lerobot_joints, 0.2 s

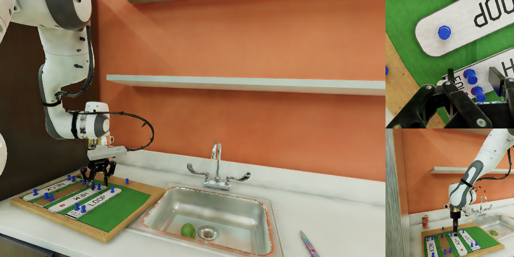R joints 11 25 10 -125 -8 150 -38, 520 204 154, 0 0 -100, -89 46 0, 46. Camera -78 -368 532, 95 28 -16, 29 -96 5
{"j1.pos": 11.1, "j2.pos": 25.4, "j3.pos": 9.7, "j4.pos": -125.2, "j5.pos": -8.2, "j6.pos": 150.0, "j7.pos": -37.7, "grip.pos": 55}

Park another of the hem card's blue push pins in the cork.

{"j1.pos": 10.7, "j2.pos": 25.5, "j3.pos": 10.2, "j4.pos": -124.8, "j5.pos": -8.0, "j6.pos": 149.7, "j7.pos": -38.4, "grip.pos": 55}
